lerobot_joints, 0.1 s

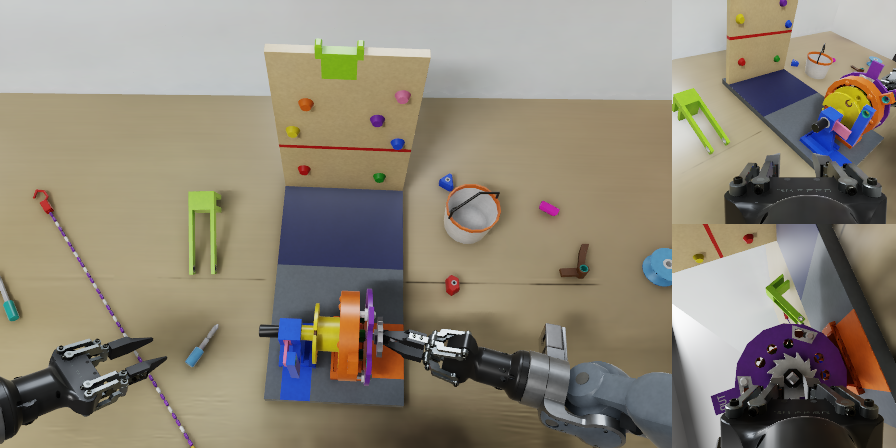R joints 11 28 -101 97 150 -25 -46, 367 -79 100, 30 95 -10, -34 1 -94, 21. L joints 15 18 53 -123 -74 -2 28, 333 247 169, 48 -68 -56, -72 -67 20, 36. Camera 152 1 913, 45 0 -90, 0 -100 0
{"right_j1.pos": 11.0, "right_j2.pos": 28.2, "right_j3.pos": -100.7, "right_j4.pos": 96.7, "right_j5.pos": 149.9, "right_j6.pos": -24.8, "right_j7.pos": -46.1, "right_grip.pos": 20, "left_j1.pos": 14.7, "left_j2.pos": 18.0, "left_j3.pos": 52.7, "left_j4.pos": -123.1, "left_j5.pos": -73.6, "left_j6.pos": -1.7, "left_j7.pos": 28.5, "left_grip.pos": 35}

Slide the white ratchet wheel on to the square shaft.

{"right_j1.pos": 10.8, "right_j2.pos": 28.8, "right_j3.pos": -100.6, "right_j4.pos": 97.0, "right_j5.pos": 150.3, "right_j6.pos": -24.1, "right_j7.pos": -45.7, "right_grip.pos": 0, "left_j1.pos": 14.7, "left_j2.pos": 18.0, "left_j3.pos": 52.7, "left_j4.pos": -123.1, "left_j5.pos": -73.6, "left_j6.pos": -1.7, "left_j7.pos": 28.5, "left_grip.pos": 35}
